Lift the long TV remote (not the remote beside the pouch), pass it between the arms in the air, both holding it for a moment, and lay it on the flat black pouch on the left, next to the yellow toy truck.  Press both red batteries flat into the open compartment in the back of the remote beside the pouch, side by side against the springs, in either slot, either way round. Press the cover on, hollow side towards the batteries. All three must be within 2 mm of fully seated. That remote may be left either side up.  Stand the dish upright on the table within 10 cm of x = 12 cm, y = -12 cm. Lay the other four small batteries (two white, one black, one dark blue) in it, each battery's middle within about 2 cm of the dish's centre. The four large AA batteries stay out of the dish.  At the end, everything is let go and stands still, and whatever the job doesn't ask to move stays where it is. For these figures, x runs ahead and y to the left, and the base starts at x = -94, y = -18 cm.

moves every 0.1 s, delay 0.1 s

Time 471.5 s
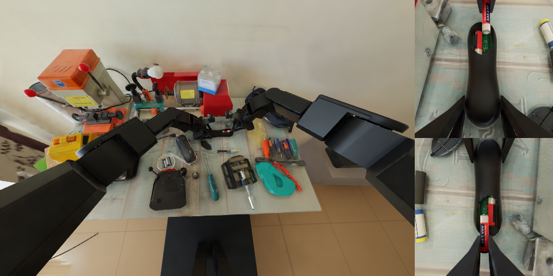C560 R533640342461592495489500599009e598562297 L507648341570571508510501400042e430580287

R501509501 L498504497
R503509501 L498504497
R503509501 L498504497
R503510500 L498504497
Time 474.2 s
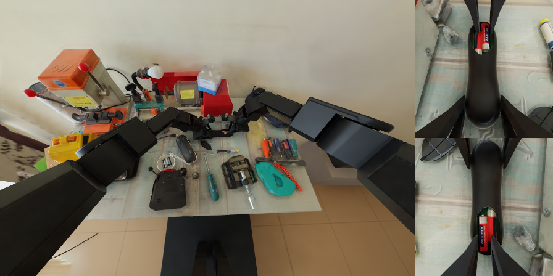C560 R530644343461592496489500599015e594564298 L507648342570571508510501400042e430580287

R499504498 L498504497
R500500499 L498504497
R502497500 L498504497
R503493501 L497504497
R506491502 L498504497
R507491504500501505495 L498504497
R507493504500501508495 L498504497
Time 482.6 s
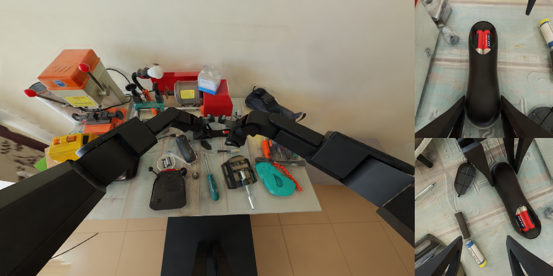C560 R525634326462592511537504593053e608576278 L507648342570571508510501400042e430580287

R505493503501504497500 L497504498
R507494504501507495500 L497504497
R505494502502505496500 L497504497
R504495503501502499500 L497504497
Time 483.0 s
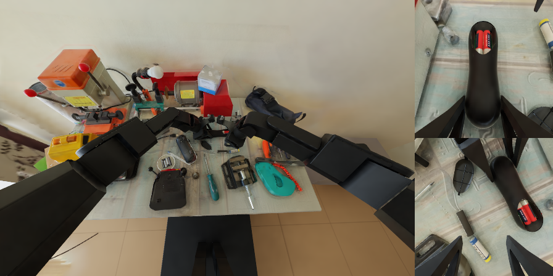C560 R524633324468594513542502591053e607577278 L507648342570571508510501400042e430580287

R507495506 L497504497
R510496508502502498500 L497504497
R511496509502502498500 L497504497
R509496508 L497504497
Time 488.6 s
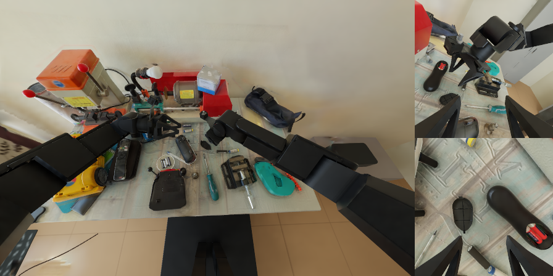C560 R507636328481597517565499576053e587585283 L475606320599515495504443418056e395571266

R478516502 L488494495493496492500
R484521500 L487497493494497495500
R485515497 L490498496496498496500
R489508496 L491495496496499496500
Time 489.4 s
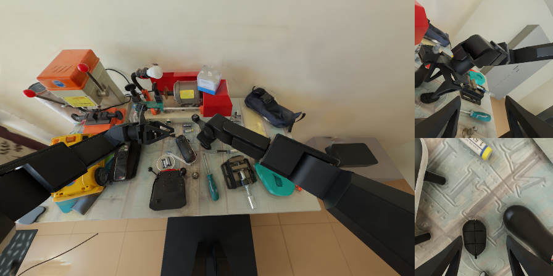C560 R500643329481597516566500575053e578586285 L469603315600496499497430429056e391570263

R492502495e497496505 L495495498497499497500
R495500498 L494494496497499496500e496500493
R497499500 L494494495497499496500e496501492
R498499500 L496495497499499497500
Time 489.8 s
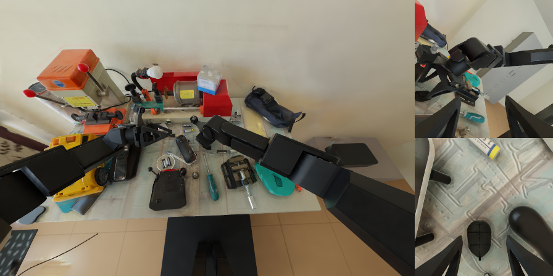C560 R499643328481597516564500576053e578586286 L467602313600491501494426433056e391570262

L497493501
L497494503
L497494503
L497494503
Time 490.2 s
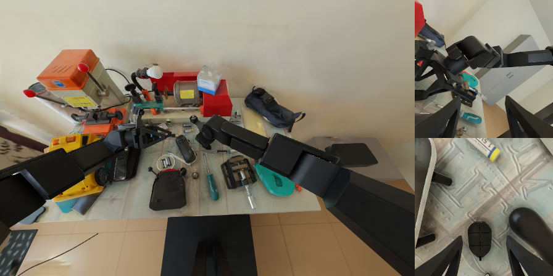C560 R499643328481597516565500576053e578586287 L467602312599489501493425434056e391570260

L498494503
L498495503
L499496502
L500498502
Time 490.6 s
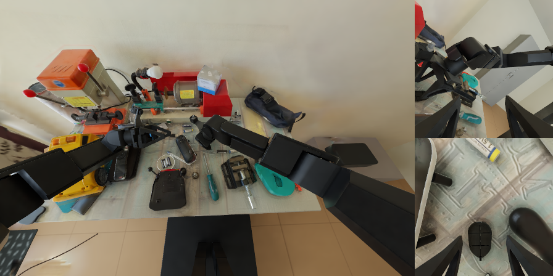C560 R498643328481597516565500576053e578585287 L466601312599489501493426433056e390570260

L500498502
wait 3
R498505498
R496509497500499500500
R496511495
R498512495
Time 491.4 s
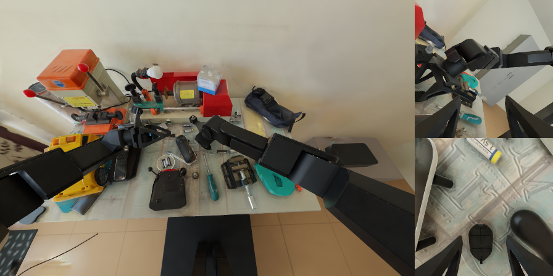C560 R498644328480597517564500576053e577586287 L466601312599489501493426433056e390570260

R499511496
R500511496
R499512496
R499513495
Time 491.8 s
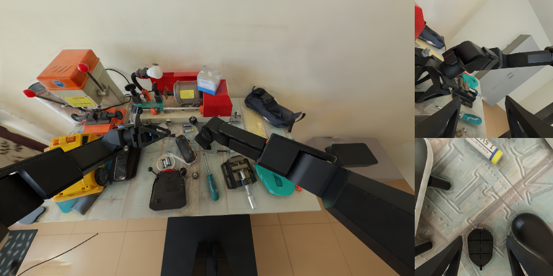C560 R497646329480596517564500576053e576586287 L466601313599489501493426433056e390570260

R499512494
R500510493
R500508493
R499507494
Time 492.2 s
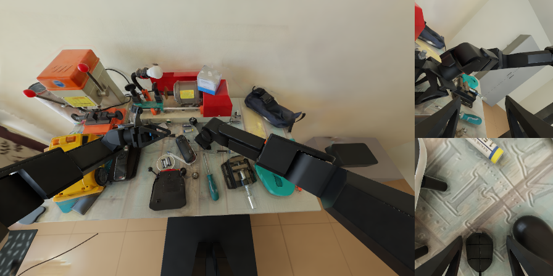C560 R497647329480596517565500576053e576586287 L466601313599489501493426433056e390570260

R499507494
R499505495
R500502498
R500502499
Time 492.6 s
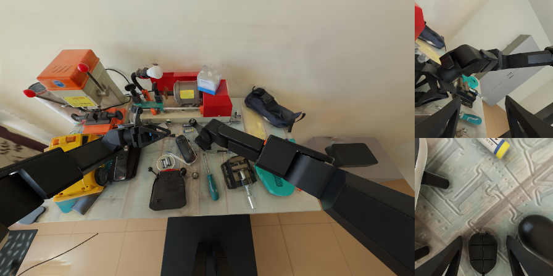C560 R497649328480597516564501576053e575586286 L466601313599489501493426433056e390570260

R500502499
R500502498
R500502498
R500501499
R501502498
R500501499
R500501499
R500501499
R501501499
R501501499500500500495
R500501499500500500495
R500501498500500500492
R500501498500499500492
R500501498500499500492
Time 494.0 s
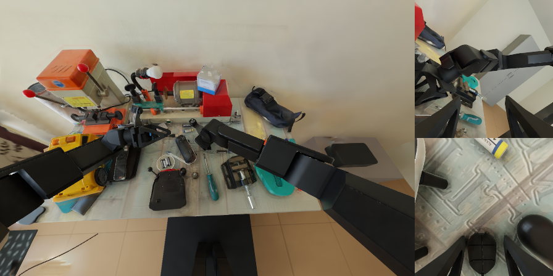C560 R497649328480597517565500576045e575587286 L466601313599489501493426433056e390570260

R501501499500500500492
R501501499500500500492
R501501499500500500492
R501501499500500500492
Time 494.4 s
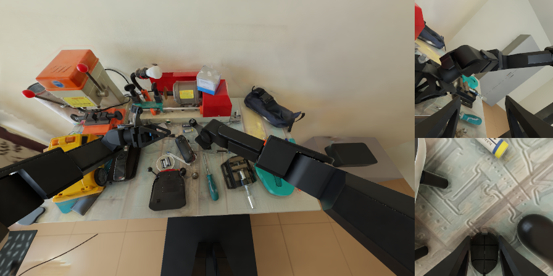C560 R497649328480597517564500576034e575587286 L466601313599489501493426433056e390570260

R501501499500500499492
R501501499500499499495
R500501499500499500506
R502486500
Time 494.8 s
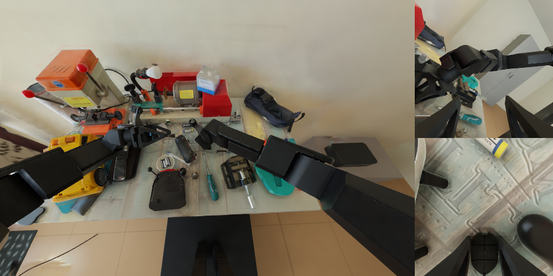C560 R497649328480597517564500576033e575587286 L466601313599489501493426433056e390570260

R503471500
R498472504
R504467510503501505500
R513461510502502506500
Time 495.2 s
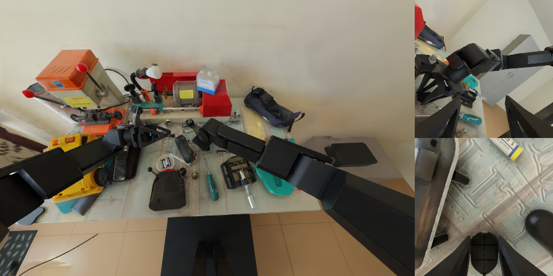C560 R495643324479597514562502578033e577587286 L466601313599489501493426433056e390570260

R514462512504502505500
R511468511504503511500
R509471508504503518500e530495491
R519475506503505519500e538497482
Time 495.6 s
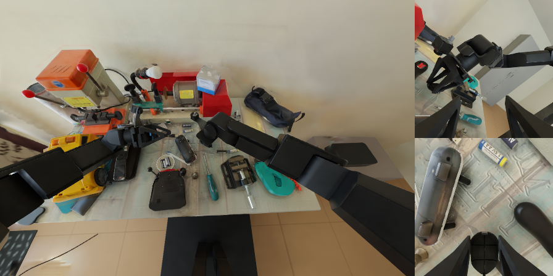C560 R497633325467593515564511576033e584586284 L466601313599489501493426433056e390570260

R525481502502504517500
R520479501502504518500
R519476502503504518500
R520476503503504518500
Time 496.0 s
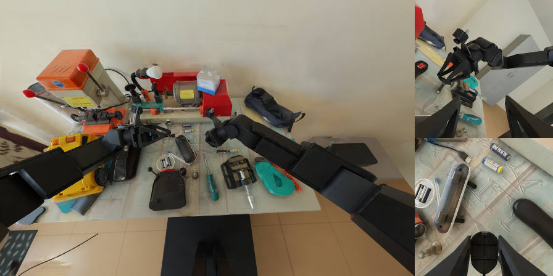C560 R503627323444581517562528573033e597586275 L466601313599489501493426433056e390570260

R522479503502505518500
R522480503502505518500 L512502499
R522480502502505517500 L523503498
R522480503502505517500 L534504495
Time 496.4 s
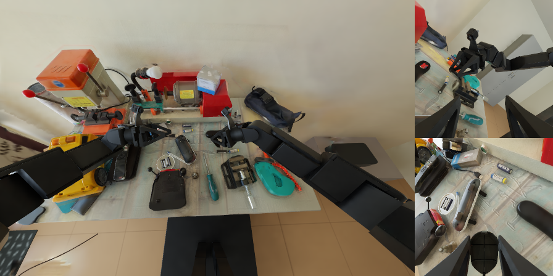C560 R509621321424562520555545570033e607586264 L467601314600491502495426432056e391570260

R521479503503504518500 L542507491499502498500
R523482503502504517500 L544507489498502497500
R525485504501505516500e512499478 L541506490
R526487506501506515500e510500479 L540506491
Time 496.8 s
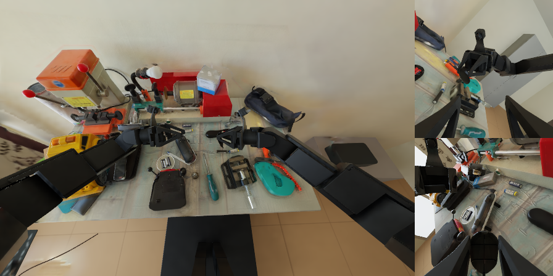C560 R513613318410537523542559569033e613586255 L481602314600491502494427432056e396576261

R524486505501506516500 L540507491
R524486504501505516500 L540507491
R525487505501505516500 L540507491
R524488505501505516500 L540506490
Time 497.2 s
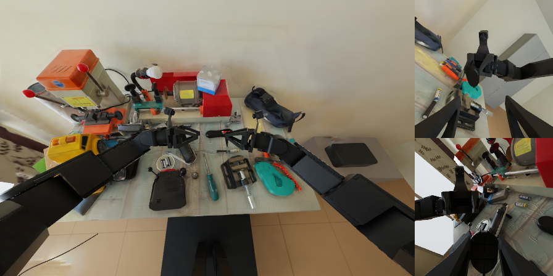C560 R520607316404511527527569567033e615587248 L496603313600490502494427432056e403582262

R523489505501505515500 L538506491
R517493506501504508500 L526504491
R514493506500504507500 L522503493
R514487505501503511500 L520505493
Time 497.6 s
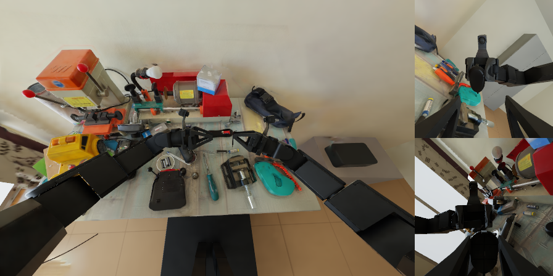C560 R525603315405492531516574566033e616588244 L507604313599490501493427432056e410587263

R513490505502503510500 L522503493e515513495
R510495507501503505500 L517502492e512511494
R503494508501502503500 L514503493
R497492507502502503500 L512505493
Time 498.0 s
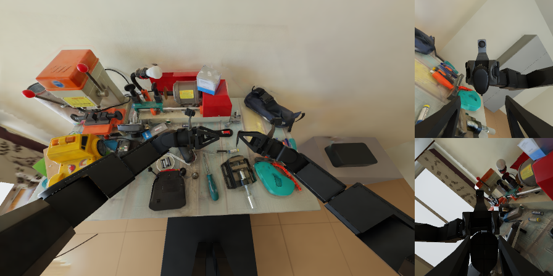C560 R529602315407482534510575565033e616588242 L512603313599489502493427432056e413589263

R495491508502502503500 L514504493
R495492507502501502500 L514503493
R496492507502501502500 L513502493
R496491507502501503500 L513503493
